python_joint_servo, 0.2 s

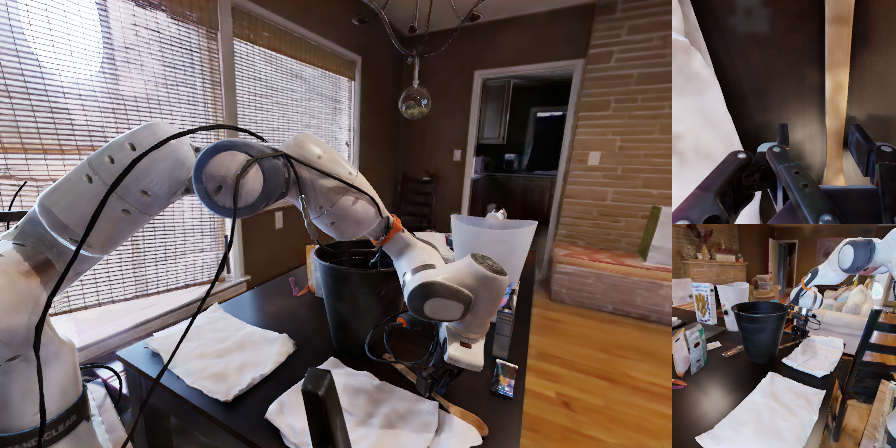R joints -29 51 -4 -84 21 127 58, 610 -317 18, 4 27 -96, 97 -23 -2, 49. Camera 7 -598 541, 70 68 -22, 70 -72 1
arm.servo_j([-0.505, 0.890, -0.063, -1.457, 0.367, 2.210, 1.016])
arm.gripper.move(0.049)

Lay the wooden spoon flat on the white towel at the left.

arm.servo_j([-0.500, 0.914, -0.063, -1.435, 0.373, 2.240, 1.029])
arm.gripper.move(0.048)
